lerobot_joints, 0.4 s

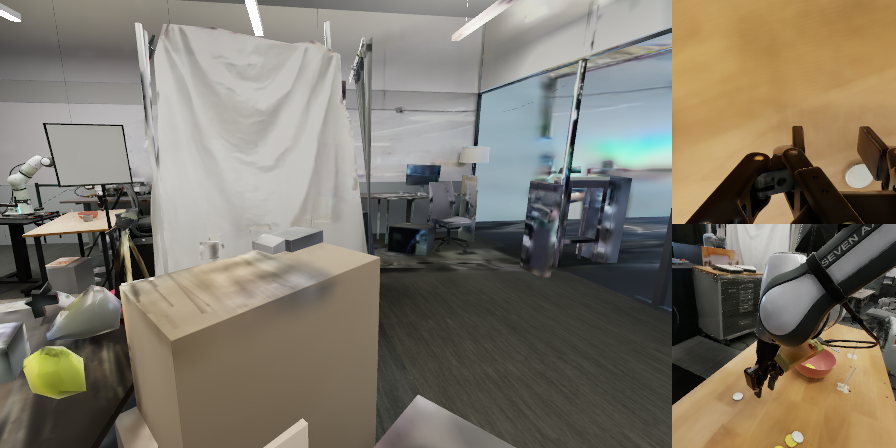R joints 21 44 -9 -96 13 140 6, 660 171 51, 0 6 -100, 1 100 6, 41. Camera 2899 -3476 615, 7 98 -20, 100 -7 0
{"j1.pos": 21.2, "j2.pos": 44.4, "j3.pos": -8.5, "j4.pos": -95.7, "j5.pos": 13.4, "j6.pos": 140.4, "j7.pos": 5.7, "grip.pos": 49}

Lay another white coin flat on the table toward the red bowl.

{"j1.pos": 20.3, "j2.pos": 29.0, "j3.pos": -2.5, "j4.pos": -127.2, "j5.pos": 19.8, "j6.pos": 157.4, "j7.pos": -0.6, "grip.pos": 55}
